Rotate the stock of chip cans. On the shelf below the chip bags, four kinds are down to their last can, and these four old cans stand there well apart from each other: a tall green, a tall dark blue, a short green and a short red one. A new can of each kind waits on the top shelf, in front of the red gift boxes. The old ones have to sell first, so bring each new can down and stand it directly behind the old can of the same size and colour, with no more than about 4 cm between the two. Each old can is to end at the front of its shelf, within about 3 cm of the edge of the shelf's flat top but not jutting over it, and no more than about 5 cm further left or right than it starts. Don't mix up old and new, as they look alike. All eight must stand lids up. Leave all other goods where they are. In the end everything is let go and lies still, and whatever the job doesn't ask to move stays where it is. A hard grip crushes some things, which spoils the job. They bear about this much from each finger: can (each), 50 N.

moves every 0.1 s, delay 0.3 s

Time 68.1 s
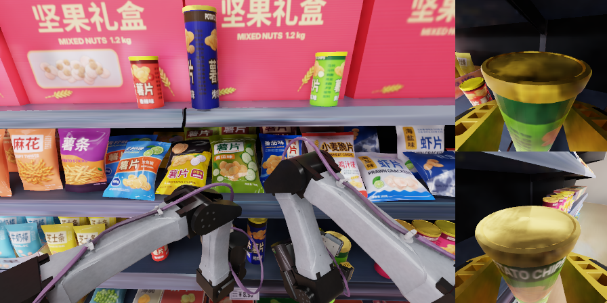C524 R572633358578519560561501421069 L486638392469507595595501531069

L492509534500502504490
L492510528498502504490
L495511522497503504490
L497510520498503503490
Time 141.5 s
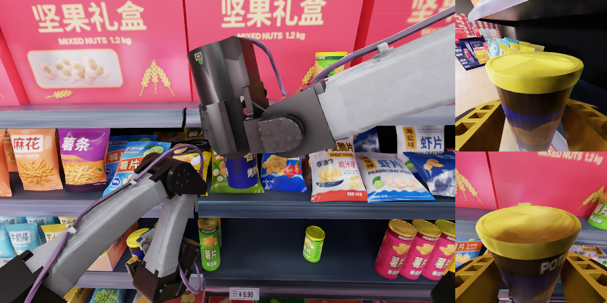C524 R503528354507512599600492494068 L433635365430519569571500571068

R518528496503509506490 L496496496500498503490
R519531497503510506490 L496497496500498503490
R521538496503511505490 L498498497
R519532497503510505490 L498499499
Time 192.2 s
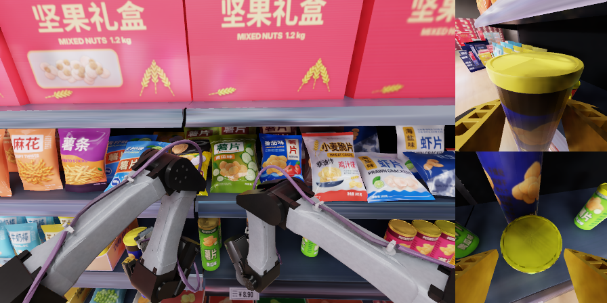C524 R522660388528546584595500469092 L432632364428517568569502573068

R501504509
R499504506
R499504506
R499504505
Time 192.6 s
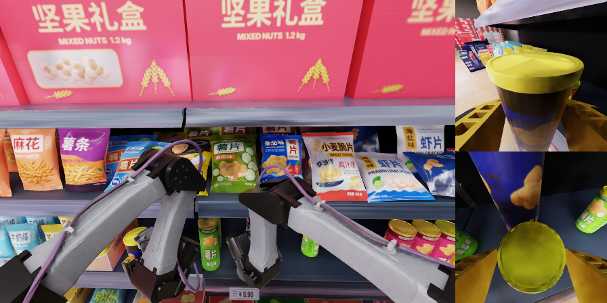C524 R523660391528546584595500468092 L432632364428517568569502573068

R499503505
R499502505
R499500504
R499498503
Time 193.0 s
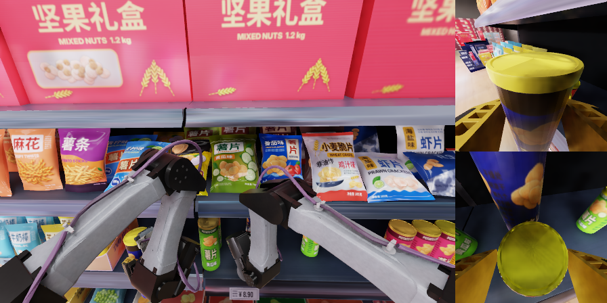C524 R523660391527546584595500469092 L432632364428517568569502573068

R499498502
R499498501
hold
hold
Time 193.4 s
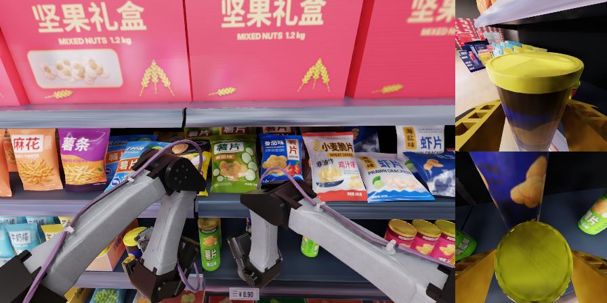C524 R523661392526546585596500470092 L432632364428517568569502573068

hold
R500500500500500501493
R500500500500500501493
R500500500500500500487
R501500500500501500487
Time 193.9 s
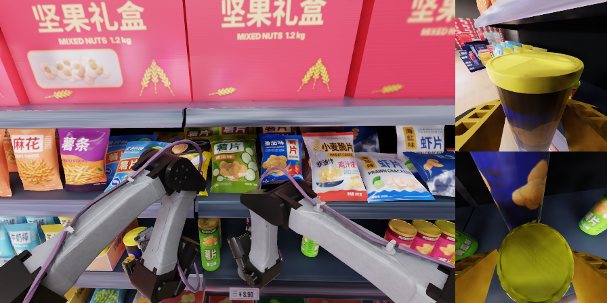C524 R523661392526546585596501471091 L432632364428517568569502573068

R501500500500500500487
R501500499500500500487
R501500500500500500487
R500500499500500500487
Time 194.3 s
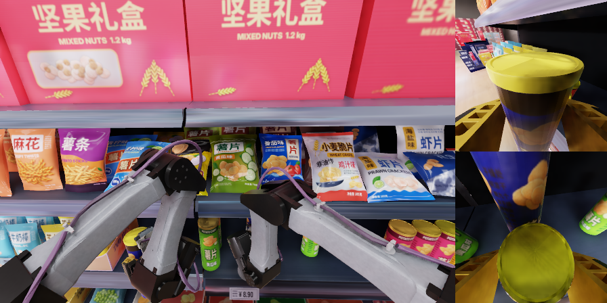C524 R523661392526546585596501471075 L432632364428517568569502573068

R500501499500500500487
R500501499500500500493
R500501499500500500493
R500501499500500500493
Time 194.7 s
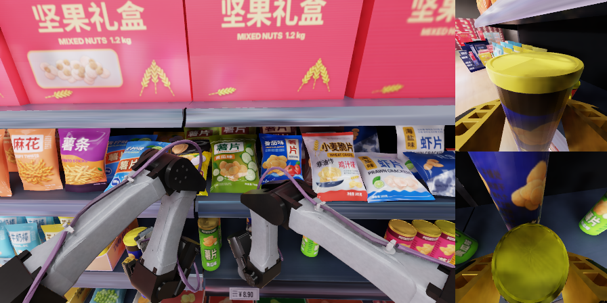C524 R523661393526546585596501470063 L432632364428517568569502573068

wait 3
R500493499
R500486499
R501479499 L511500503501503500490
R500473501 L523501506501506501490
R501472502 L535501507502510502490
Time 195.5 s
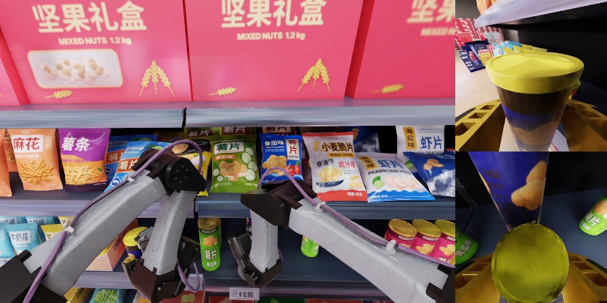C524 R523661392526546585596501470063 L432632364428517568569502573068

R501470504502501501490 L543502508502512503490
R502469505503501501490 L544502505502512504490
R501470507504502502490 L531501503501508504490
R511470505506503503490 L531500502502508503490
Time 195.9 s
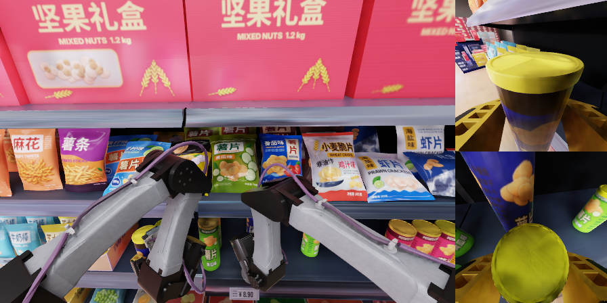C524 R526660388527548584596498470063 L440633366434517573574500567068

R521469502507504503490 L533500502502508503490
R531469498508505503490 L540501502503510503490
R523470503508504503490 L533501501502509502490
R522469509509503504490 L533500500502508502490
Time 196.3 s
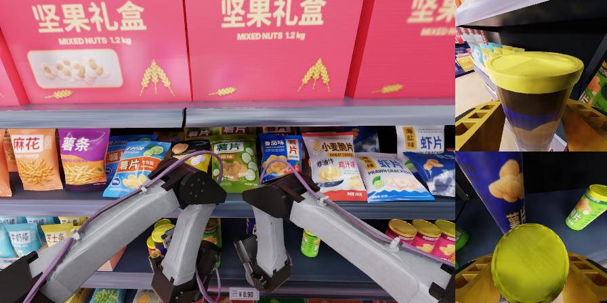C524 R530659384529549582595496469063 L452633368443514581581501558068

R523470513509502504490 L534500500502508502490
R531472512507502503490 L541501501502510501490
R527474513507502503490 L536501499502509501490
R526476514506502502490 L535501499502509501490
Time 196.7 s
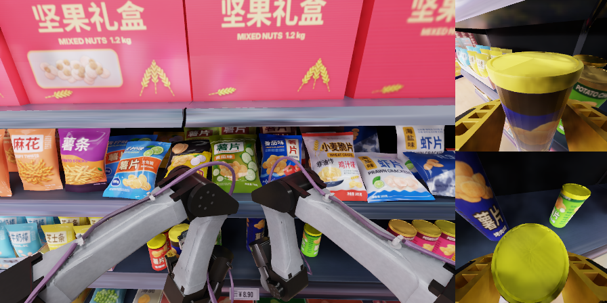C524 R541659380533549581593496465063 L462634369450512586587502550068

R526479514506501502490 L536502501501509501490
R532482513505501502490 L542502502501511501490
R527484511505501501490 L537501501501510500490
R530488512504501501490 L539502502501511500490
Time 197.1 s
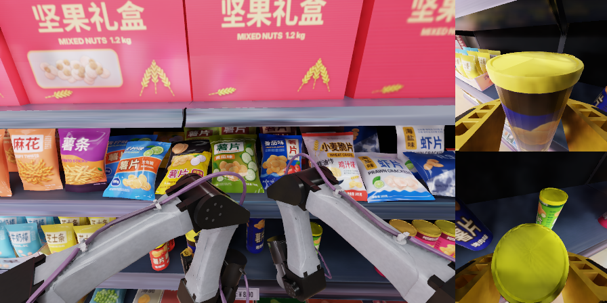C524 R554657380537548580591498459063 L476634369460510591591502541068

R530492513503500501490 L541504503500513500490
R534497513502500500490 L547504505500515500490
R530499511 L541503504500514500490
R521499510501499500490 L543503506501516500490
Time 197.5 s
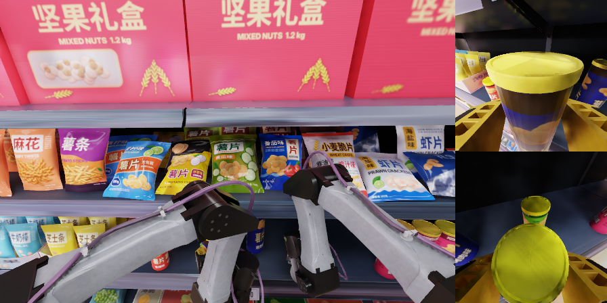C524 R565655382540547579589500455063 L487634370466508594594502534068

R511496512502498500490 L545504507501517500490
R507493515503497500490 L551505509501519500490
R505493514503497500490 L545503506501517499490
R504498510503498500490 L546503510502520499490
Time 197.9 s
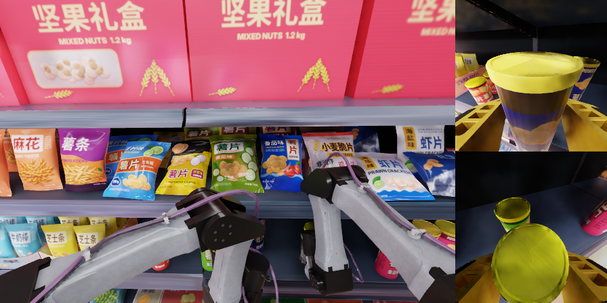C524 R577657382543548576587499451063 L498635372476507597597502524068

R501503507503499500490 L546507515502522500490
R498504507503498500490 L541509515502521500490
R498502507503498500490 L535506521502522500490
R498499509503498500490 L528503527502521499490
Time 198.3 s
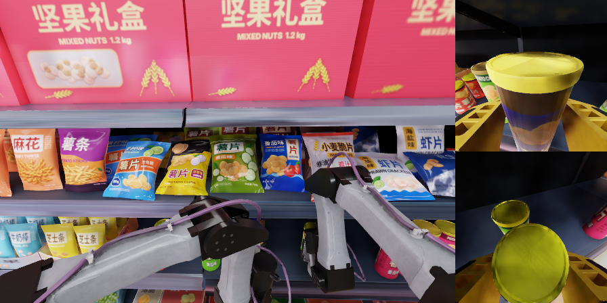C524 R578657384542548577588500452063 L510636374488506599599502512068

R498497510504498500490 L523502530502520499490
R498497509503499500490 L520502527502518499490
R498499506 L521503519502518500490
R499499505 L522504513501517500490
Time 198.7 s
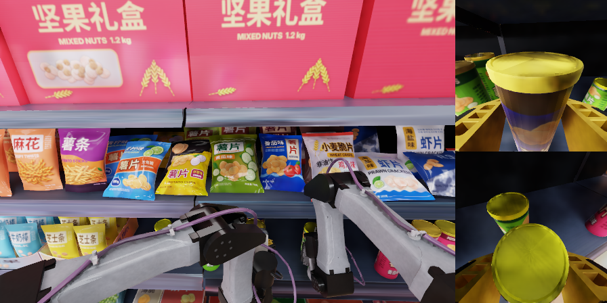C524 R578660384541548577588500453063 L517639380503505600600503497068

R499500505 L521503510501516500490
R499500504 L517501507501513499490
R499500504 L513502504502510499490
R499500503 L511504502502508498490
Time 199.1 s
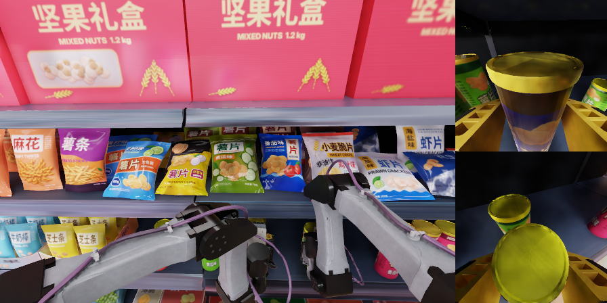C524 R578661385541547578588501453063 L520640387513505599599503487068

R499500503 L510505501502507498490
R499500502 L509505501502506498490
L509503501502506498490
L509500502502506497490
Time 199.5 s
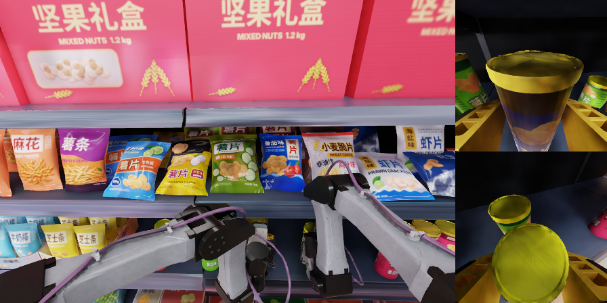C524 R578661386541546579588501453063 L521642388518506598598504482068

L508499501502506497490
L508497502503506497490
L508497502502505497490
L508497501502505497490
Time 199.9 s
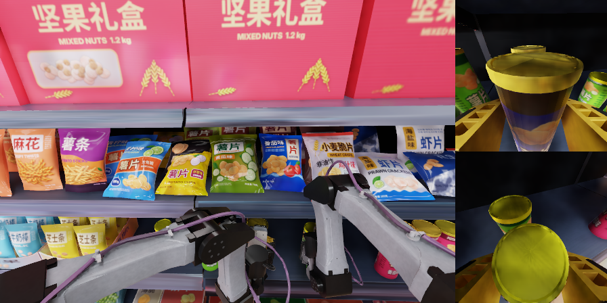C524 R578661386541546579588501453063 L521644388518506598598504482068

L507497501502505498490
L507497501502505498490
L506497501502505498490
L504497501502504498490
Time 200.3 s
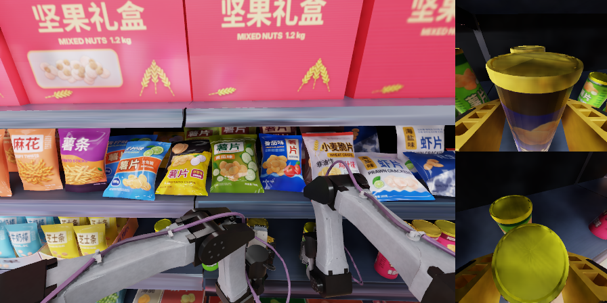C524 R578661386541546579589501453063 L522644388518506598598504481068

L503497500502503498490
L502497500
L501497500
L500497500
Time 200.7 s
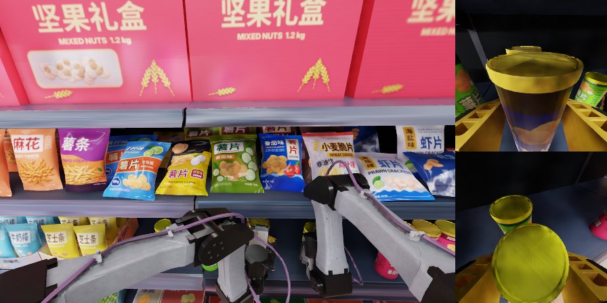C524 R578661386541546579589501453063 L523644388522506597598504478068

L500497500
L499497500
L499497500
L499498500
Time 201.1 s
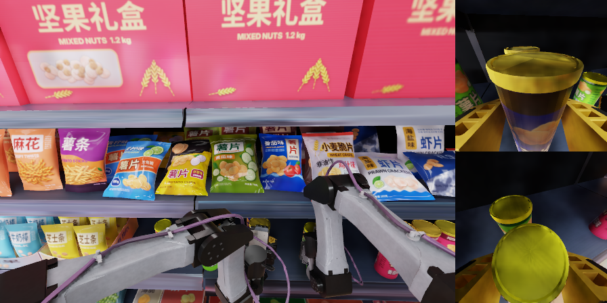C524 R578661386541546579589501453063 L523644388524505597597503476068

hold
hold
hold
hold
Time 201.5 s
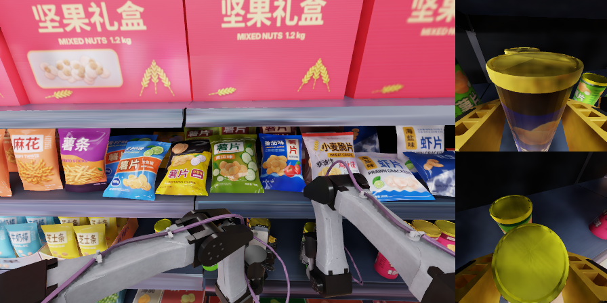C524 R578661386541546579589501453063 L523644388524504597597503476068

R500500500500500500531 L500502500499499500526
R500500500500500500531 L500504500499499500526
R500499501500500500520 L500504500499500500518
R501498501 L500507500
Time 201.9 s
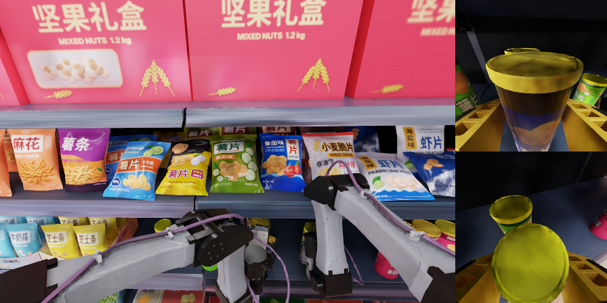C524 R578661386541546579589501454068 L523644388524504597597502476071

R501497501 L498510499498500503500
R501497501 L498511499497500503500
R500497502 L498512498497499503500
R501497501 L498512498497499504500
